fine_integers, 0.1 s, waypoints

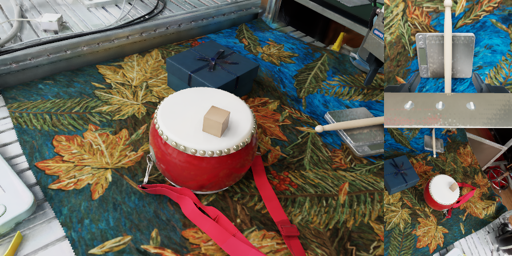R 245 124 102, 0 0 -100, -34 -94 -1, 79. Camera 850 320 445, -45 -59 -67, -82 56 6
24465,12386,10190,-30902,5407,-61,7913

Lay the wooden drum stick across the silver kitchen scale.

done
